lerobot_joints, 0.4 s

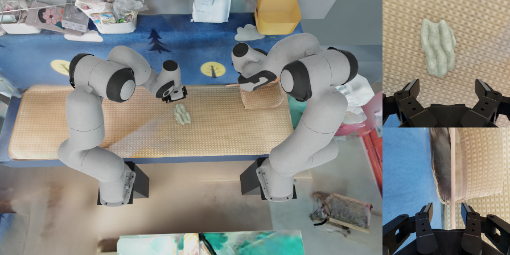R joints 12 19 2 -132 -46 153 105, 534 -291 217, 23 -27 -93, -97 4 -25, 45. L joints -23 30 -9 -131 13 159 75, 431 107 132, 0 0 -100, -29 96 0, 85. Camera -224 28 1360, 36 -1 -93, -3 -100 0
{"right_j1.pos": 12.5, "right_j2.pos": 18.5, "right_j3.pos": 1.7, "right_j4.pos": -132.4, "right_j5.pos": -46.3, "right_j6.pos": 152.8, "right_j7.pos": 104.9, "right_grip.pos": 53, "left_j1.pos": -23.5, "left_j2.pos": 29.6, "left_j3.pos": -9.1, "left_j4.pos": -130.7, "left_j5.pos": 13.2, "left_j6.pos": 159.5, "left_j7.pos": 74.7, "left_grip.pos": 100}

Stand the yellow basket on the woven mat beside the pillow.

{"right_j1.pos": -1.5, "right_j2.pos": 3.4, "right_j3.pos": 11.5, "right_j4.pos": -135.5, "right_j5.pos": -8.2, "right_j6.pos": 145.5, "right_j7.pos": 63.3, "right_grip.pos": 53, "left_j1.pos": -23.5, "left_j2.pos": 29.6, "left_j3.pos": -9.1, "left_j4.pos": -130.7, "left_j5.pos": 13.2, "left_j6.pos": 159.5, "left_j7.pos": 74.7, "left_grip.pos": 100}
